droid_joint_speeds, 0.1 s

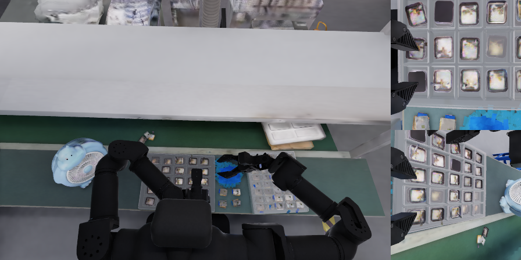R joints -1 -84 21 -124 -42 11 51, 335 -161 121, 0 74 -67, 100 1 1, 55. L joints -87 13 -111 -140 163 -40 80, 180 -59 75, 0 -1 -100, -2 -100 1, 52. Camera 68 -34 1157, 41 0 -91, 3 -100 1

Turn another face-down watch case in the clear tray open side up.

[0.13, 0.03, -0.01, 0.45, -0.20, -0.67, 0.22, 0.48, 0.08, -0.20, -0.03, 0.14, -0.04, -0.10, 0.00, 0.53]
